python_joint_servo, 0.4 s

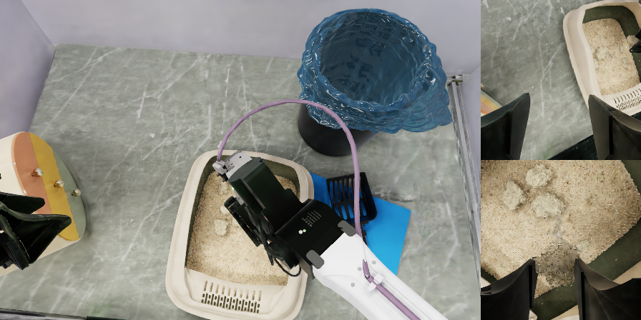R joints 46 98 77 -43 1 0, 271 -32 125, 32 30 -90, 70 -71 2, 38. L joints 24 55 73 -65 46 20, 227 281 308, 73 -47 -50, -38 -88 27, 59. Camera 156 -5 770, 34 3 -94, 8 -100 0
right.servo_j([0.795, 1.716, 1.352, -0.747, 0.018, 0.006])
right.gripper.move(0.038)
left.servo_j([0.417, 0.964, 1.270, -1.128, 0.802, 0.355])
left.gripper.move(0.059)

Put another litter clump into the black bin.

right.servo_j([0.670, 1.638, 1.646, -0.945, -0.055, -0.095])
right.gripper.move(0.000)
left.gripper.move(0.060)
